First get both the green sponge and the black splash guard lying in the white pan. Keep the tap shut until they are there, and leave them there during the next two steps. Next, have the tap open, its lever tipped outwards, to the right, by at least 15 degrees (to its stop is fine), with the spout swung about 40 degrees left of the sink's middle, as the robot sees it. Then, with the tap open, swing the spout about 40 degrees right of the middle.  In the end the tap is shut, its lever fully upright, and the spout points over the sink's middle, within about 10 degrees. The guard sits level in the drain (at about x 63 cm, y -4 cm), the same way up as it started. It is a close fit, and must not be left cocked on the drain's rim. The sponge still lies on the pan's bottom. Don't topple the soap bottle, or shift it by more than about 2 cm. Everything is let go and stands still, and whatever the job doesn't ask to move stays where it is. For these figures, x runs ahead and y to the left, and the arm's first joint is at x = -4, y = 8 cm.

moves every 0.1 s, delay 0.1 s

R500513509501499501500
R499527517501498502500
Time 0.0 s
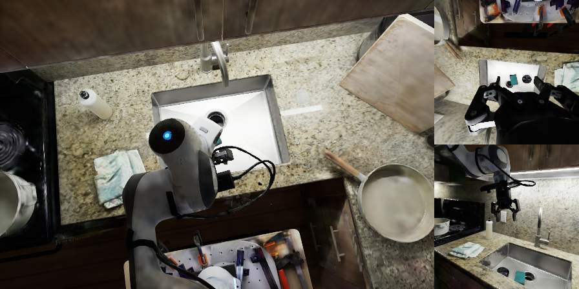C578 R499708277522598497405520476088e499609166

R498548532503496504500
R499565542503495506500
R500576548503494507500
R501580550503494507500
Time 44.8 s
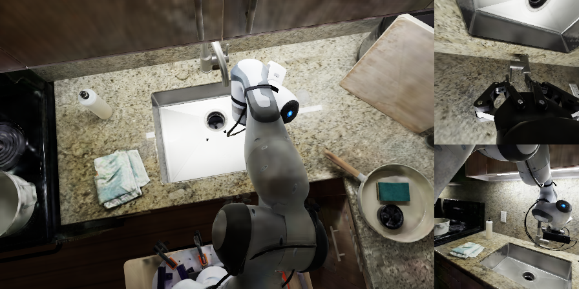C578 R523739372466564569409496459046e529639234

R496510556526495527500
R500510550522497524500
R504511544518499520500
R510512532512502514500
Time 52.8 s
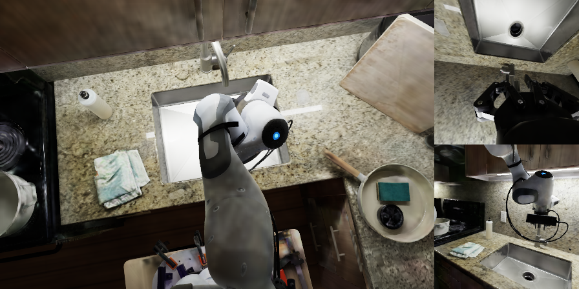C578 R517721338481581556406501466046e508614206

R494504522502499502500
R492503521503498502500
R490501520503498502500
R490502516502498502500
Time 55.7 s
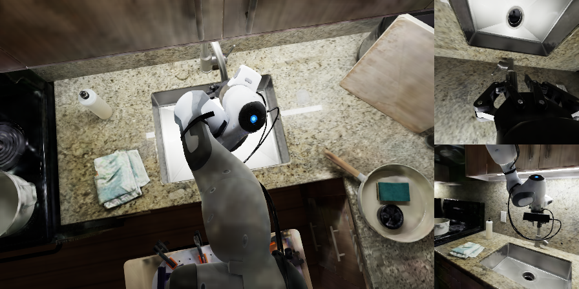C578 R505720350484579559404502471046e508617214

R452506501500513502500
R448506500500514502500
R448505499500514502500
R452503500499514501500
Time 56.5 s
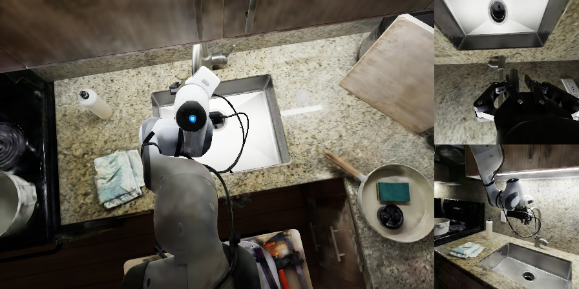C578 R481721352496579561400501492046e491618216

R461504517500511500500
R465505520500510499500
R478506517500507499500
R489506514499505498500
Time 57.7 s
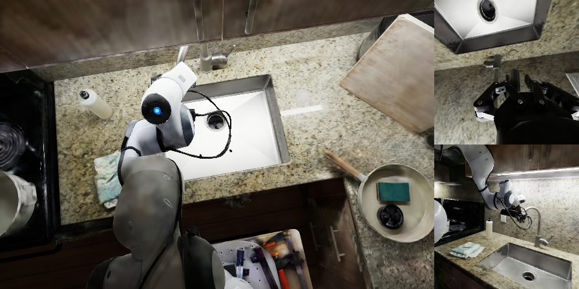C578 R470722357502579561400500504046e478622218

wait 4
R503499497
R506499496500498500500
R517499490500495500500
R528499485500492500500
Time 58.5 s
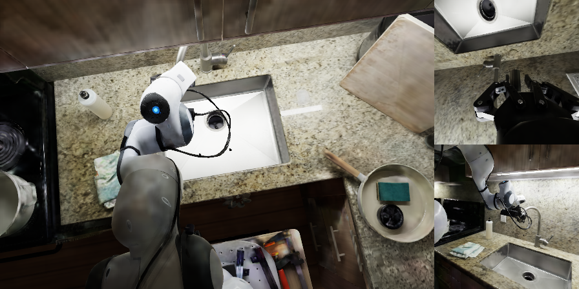C578 R470723357503579561400501504046e479622219

R540497481500489501500
R546493477501487501500
R546490478502487501500
R539489481503490500500
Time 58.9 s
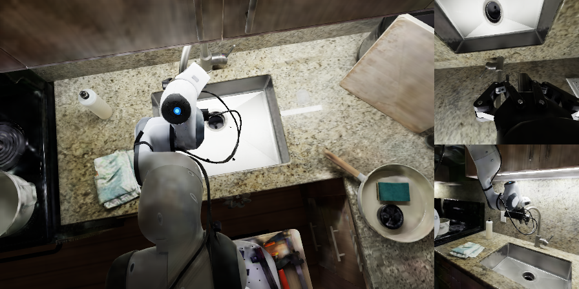C578 R480725354495581559400499493046e490620220

R541489484503490499500
R542491487503489499500
R547492489503488499500
R552492493503487499500
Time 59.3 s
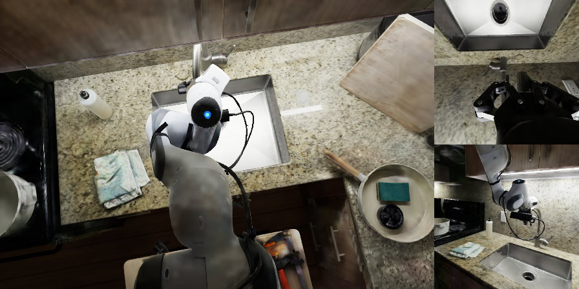C578 R491723352488580559401498483046e501619218

R553494497502487498500
R550496504502486498500
R546497512502486499500
R543498518502486500500
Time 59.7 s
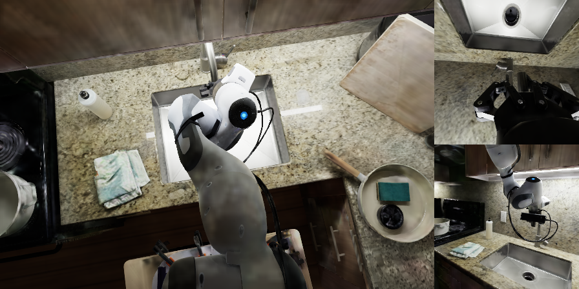C578 R506722352483580557404500471046e512619217

R542498523502486501500
R540498528502486501500
R538498531503486501500
R537498536503486500500
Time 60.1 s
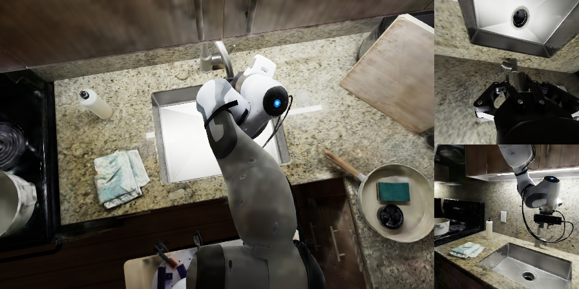C578 R517722356476580554408499461046e519622219

R536498540503486500500
R530498538503488500500
R524497535503490500500
R515497526503493500500
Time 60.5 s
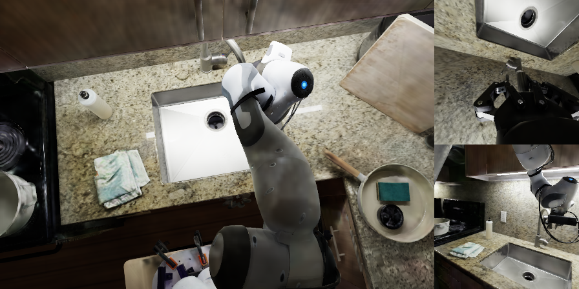C578 R528723365469580551414499449046e527629225

R507497517503495500500
R502497511503497500500
R500496507503497499500
R500495505503497499500
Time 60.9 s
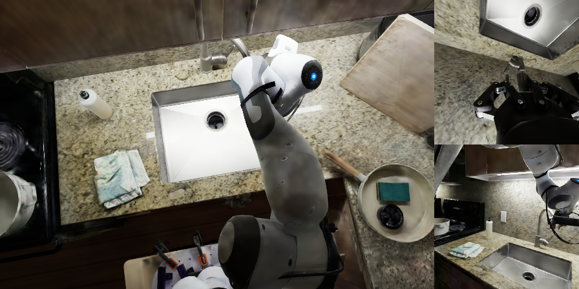C578 R529723369467580550415498448046e530633228

R501495504503498499500
R501495504
R501496503
R500497502
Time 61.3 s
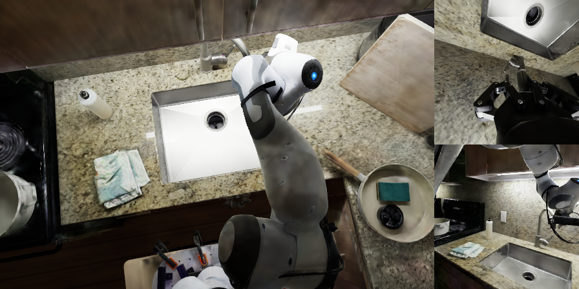C578 R530722369467579551416500446046e530633228

R500498501
hold
hold
hold
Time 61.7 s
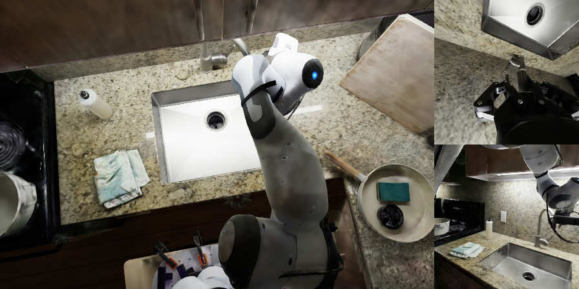C578 R530722370467579551416500446046e530633228

R497500497
R495500494500502500500
R487501484500505500500
R479502473500508499500
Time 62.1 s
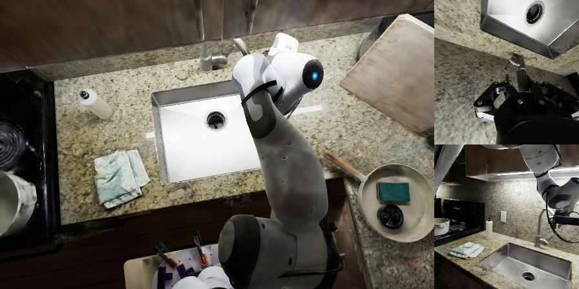C578 R529722370466578553415499447046e529632227

R471502462499511499500
R466501453498513498500
R463499449497514497500
R459499448496515497500
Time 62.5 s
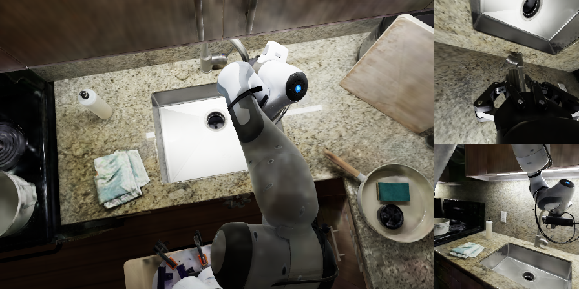C578 R521722367470576557411500454046e526629225

R454499451496515498500
R452500455496515498500
R456500462497513498500
R461500467497512498500
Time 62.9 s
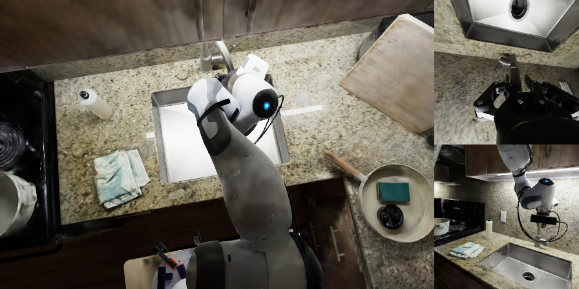C578 R508722358478577560406499466046e517622220

R474500471497510498500
R485500473498508498500
R499499463498506498500
R509500452498504498500
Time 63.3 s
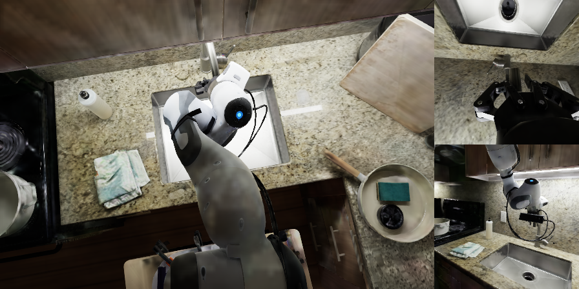C578 R498722353483578561403499474046e510619217

R521500449500502499500
R523500456501500499500
R532501460503499499500
R525502469
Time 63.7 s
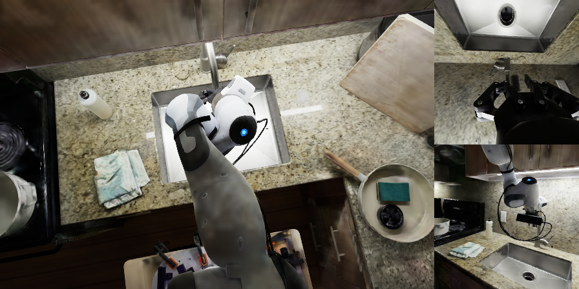C578 R503722343481576563403496476046e511616211

R537504496507495503500
R548506521511492507500
R556511545517490512500
R561515565521489517500
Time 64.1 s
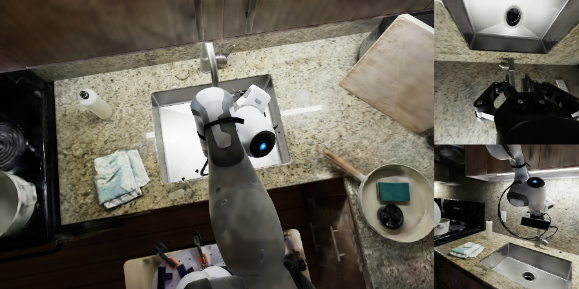C578 R515722344477570567404497471046e522620211

R551528578523489520500
R539539584524489521500
R521552586524490520500
R507560586523490519500
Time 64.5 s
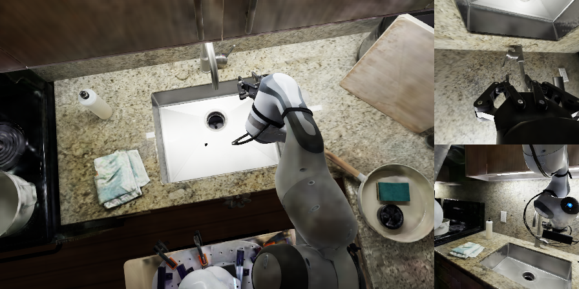C578 R529728361460551576409488460046e545637218

R493557582519492514500
R484551578514493510500
R480535564509496505500
R480519551505497502500
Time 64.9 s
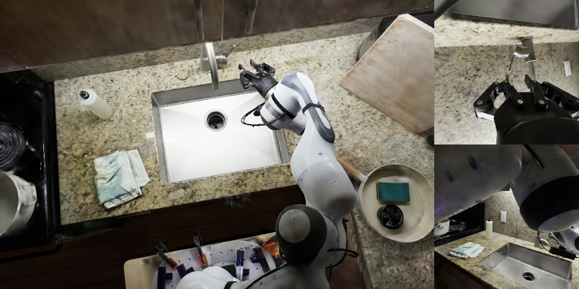C578 R528746384447528580415481451046e555668233

R487505533503498499500
R494497518502498499500
R499495508
R500497502
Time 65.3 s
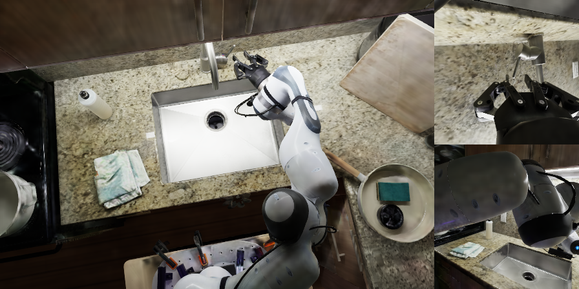C578 R524748392448525581415483451046e551677240

R498498500499497499500
R495500498499497499500
R495500498499497500500
R496500498
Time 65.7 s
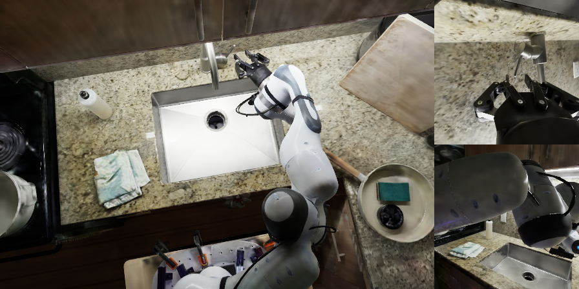C578 R525747392447525581415484450046e551677240

R497500499
hold
hold
hold
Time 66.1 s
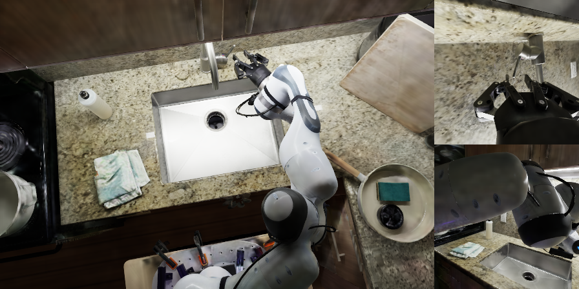C578 R524748392446526580416483449046e550677240

hold
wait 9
R496502504
R492504510
R487507518
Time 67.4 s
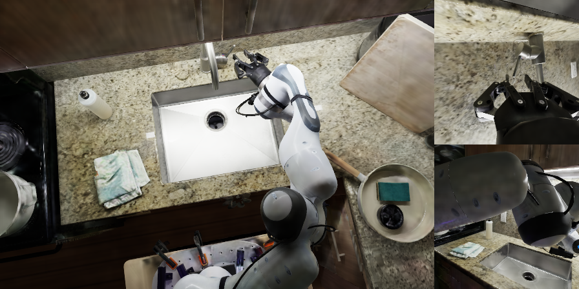C578 R524748392446526580416483448046e550677241

R484509526
R484510529
R486511529
R487510523
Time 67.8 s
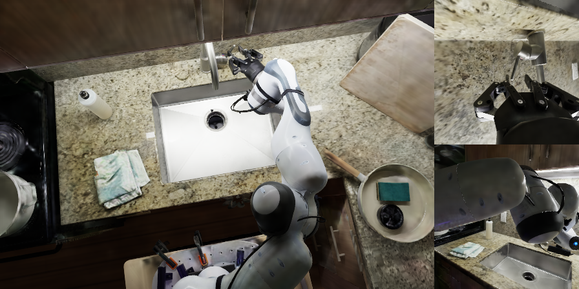C578 R517748398445528579417483447046e544678245

R487509517
R486506510
R483505505
R478503501
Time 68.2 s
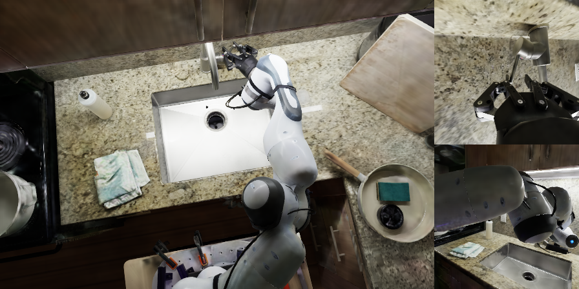C578 R514748401445527579417484447046e540680248

R472501499
R468500496
R465501493
R463502490
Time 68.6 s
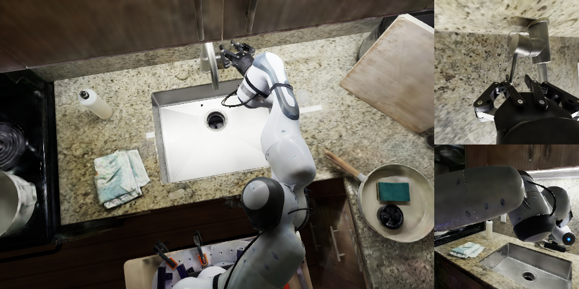C578 R510746402447527580416484449046e540679248

R463503488
R466505486
R469507485
R474509485
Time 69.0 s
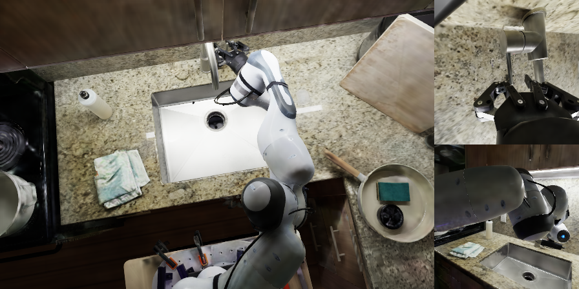C578 R506744402448527581415485450046e539679248

R474509485499497502500
R473509486499497502500
R473509486499497502500
R473509486499497502500
R473509486499497502500
R473509486499497502500
R473509486499497502500
R481507487499497502500
R489504488499497502500
R502499486499497502500
R515495484499497502500
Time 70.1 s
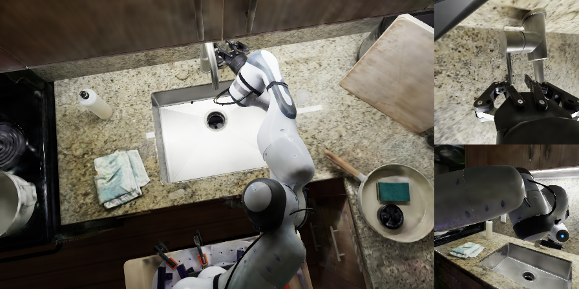C578 R506743402448526581414485450046e541678247

R528490467499497501500
R539486451
R548488437491498493500
R551490429485498486500
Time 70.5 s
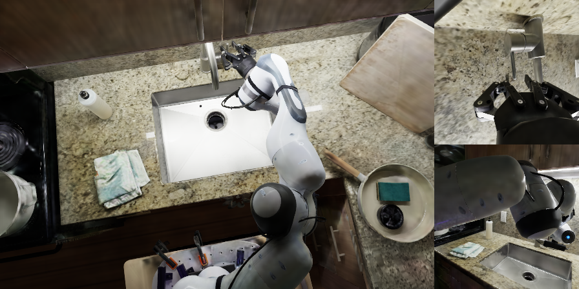C578 R514741396447527581415484450046e545673243

R550493425479498479500
R548495424475497476500
R548496423473498474500
R549497423473499474500
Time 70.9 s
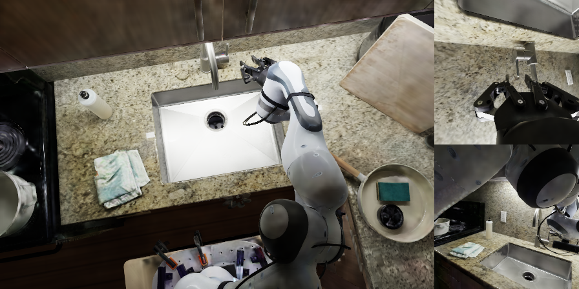C578 R535740376454553572413492451046e546652232

R550500423475502478500
R548503424477505483500
R547508424481511491500
R547512425484515497500
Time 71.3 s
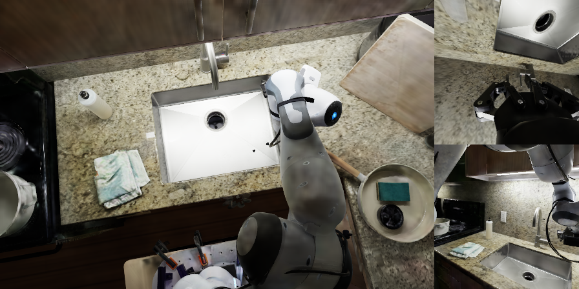C578 R555738356471575559409498458046e537634225

R546516426486517501500
R546517427487518503500
R545517428487518503500
R544517430488518504500
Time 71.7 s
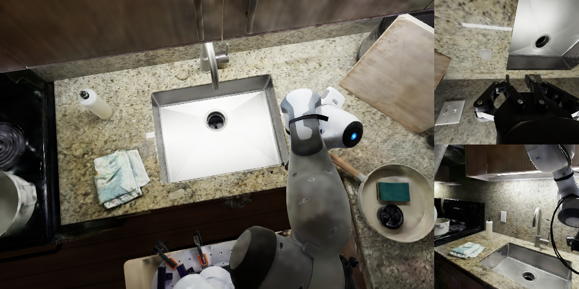C578 R574741335482583553402492480046e534627217

R543516433488518504500
R542516435488518504500
R543517436488517504500
R543517437489517504500
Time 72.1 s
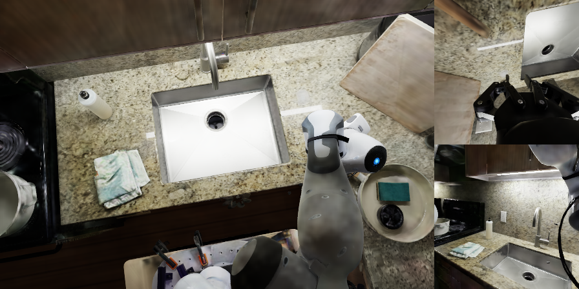C578 R593744314491588546401488504046e534624212

R543518438489517504500
R544519439489518504500
R544519441488518504500
R544520443488517504500
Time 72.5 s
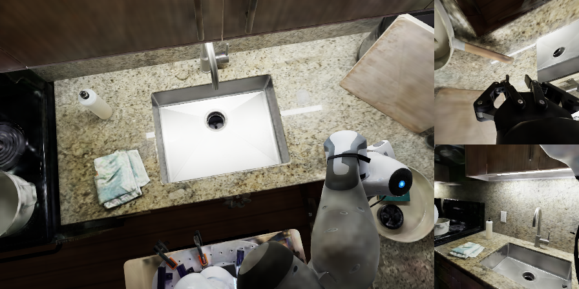C578 R609747295497592539404486525046e535623209

R545520445489517504500
R548520448489517504500
R552522450489517504500
R555524451489517504500
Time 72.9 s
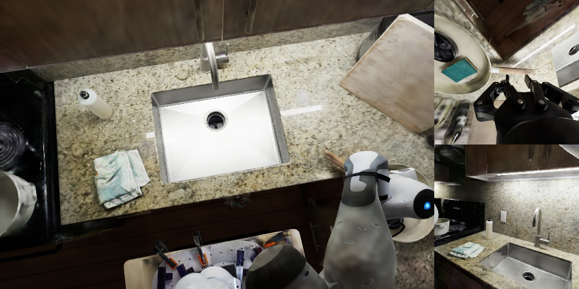C578 R625748273502596528413487548046e538624207

R558527452489517504500
R560528453489517504500
R561528454489517505500
R562527454489517505500
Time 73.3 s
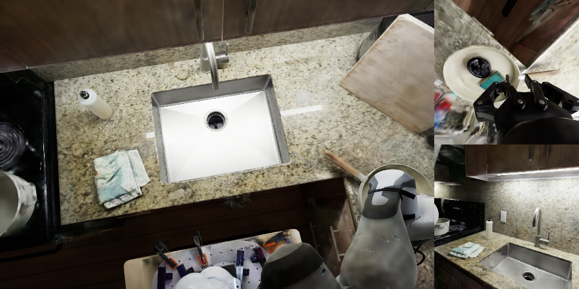C578 R643750253504598517427491567046e544627206

R564526454488517505500
R565526454488517504500
R556526464490514504500
R547526474491510504500
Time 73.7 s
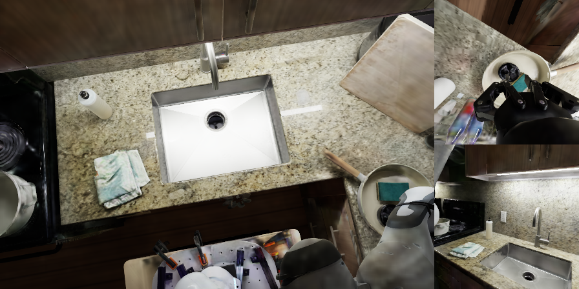C578 R661750233503600506444496583046e552635207

R530527491494504503500
R517526504496500502500
R508525512498497502500
R502524514499496502500
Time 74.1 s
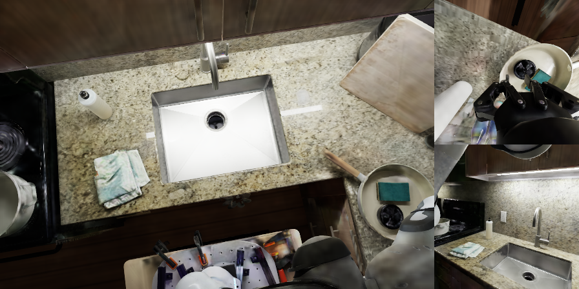C578 R670751226502600500453500588046e558641207

R500522514499496502500
R499522513499495502500
R499520512499496502500
R500515509500497501500
